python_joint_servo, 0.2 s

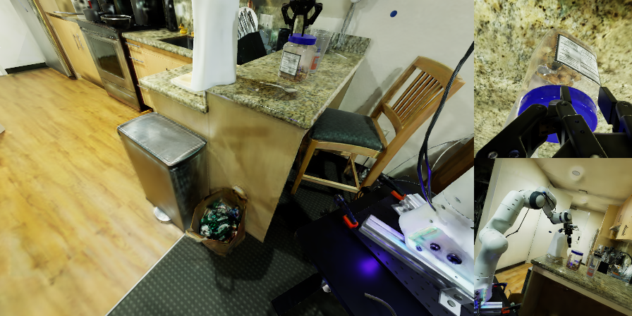R joints 2 14 8 -90 -23 114 57, 689 30 194, 24 -31 -92, 65 76 -8, 35. Camera 22 617 310, 65 -36 -67, -43 -90 7
arm.servo_j([0.032, 0.251, 0.136, -1.575, -0.409, 1.989, 0.986])
arm.gripper.move(0.035)

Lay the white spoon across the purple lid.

arm.servo_j([-0.002, 0.164, 0.164, -1.723, -0.337, 2.091, 0.754])
arm.gripper.move(0.031)
